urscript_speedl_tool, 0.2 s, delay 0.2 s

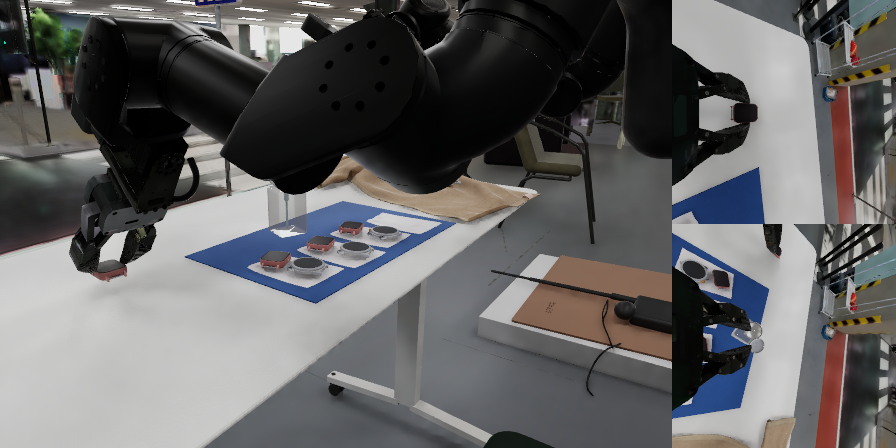R -64 158 907, -59 77 26, 40 0 92, 30. L -315 266 647, -46 78 43, 68 0 73, 39. Camera 306, 0 30 95, 100 0 0

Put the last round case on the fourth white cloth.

speedl(in_tool([-0.081, 0.247, -0.061, -0.08, 0.00, 0.09]), a=5) # right
rq_move(60) # right
speedl(in_tool([-0.020, 0.264, -0.069, -0.40, -0.01, 0.48]), a=5) # left
rq_move(180) # left
